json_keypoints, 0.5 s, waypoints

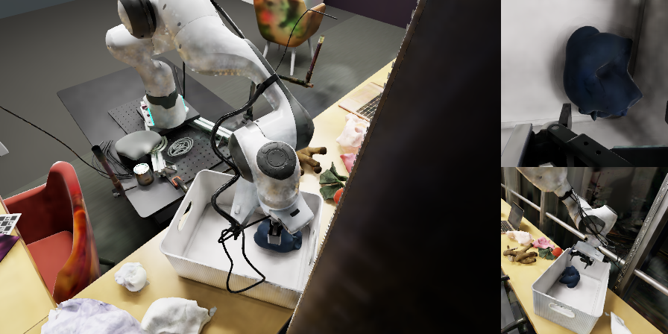R 680 7 141, -12 22 -97, -65 72 25, 88. Camera 964 -311 827, -53 41 -74, 61 79 0
{"arm": {"points": [695.1, -19.8, 257.2, 715.2, -32.2, 127.6, 645.1, 45.9, 154.6]}}

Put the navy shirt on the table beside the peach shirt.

{"arm": {"points": [683.4, 2.6, 157.0, 705.0, -11.8, 27.9, 636.6, 68.5, 53.1]}}
